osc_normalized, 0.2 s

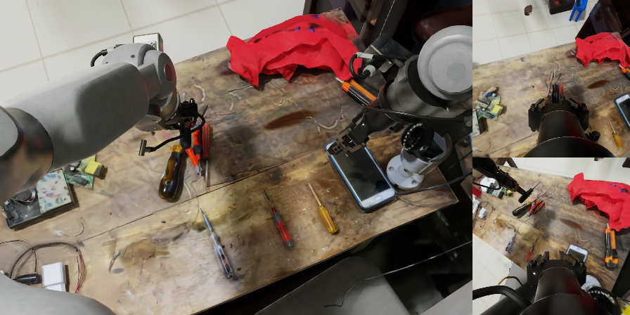R 364 -167 123, 19 32 -93, 32 -91 -25, 25. L 554 38 90, 16 -23 -96, -44 -89 14, 20. Camera 129 172 941, 34 -20 -92, -50 -86 0

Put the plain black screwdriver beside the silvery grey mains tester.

[0.001, 0.002, 0.000, 0.000, 0.000, 0.000, 0.43, -0.110, -0.002, -0.013, 0.014, -0.007, 0.026, 1.00]
